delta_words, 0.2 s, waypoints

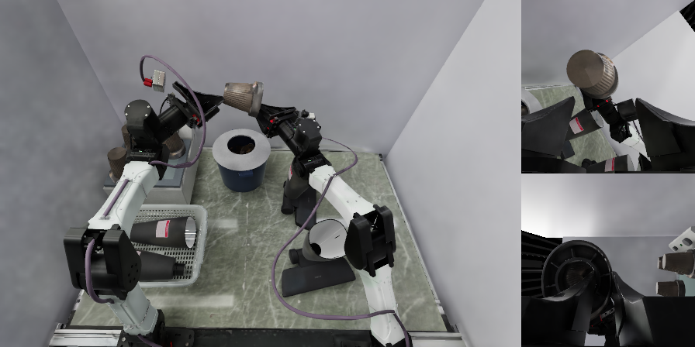R 4 481 641, -55 -22 81, -26 96 8, 24. L -113 418 573, 69 -22 69, 29 -79 -54, 87. Camera 867, 2 78 63, 100 -2 0

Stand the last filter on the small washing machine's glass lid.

R right 1 up 8 near 3 tipaway 1 close 24 L down 5 away 3 tipaway 0 close 1
